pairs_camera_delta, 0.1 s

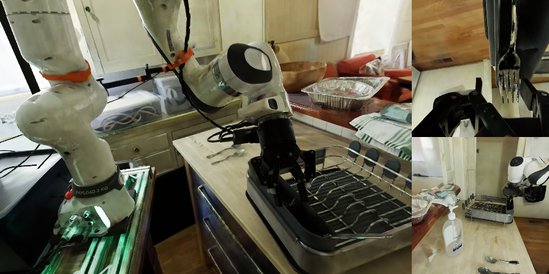R 172 127 448, 15 96 -22, 99 -14 8, 51. Camera 509, -11 -90 -43

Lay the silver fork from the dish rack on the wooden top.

position x=+11 y=+7 z=+2 rotation rx=+0.6 ry=+1.0 rz=-0.9 grip=-1
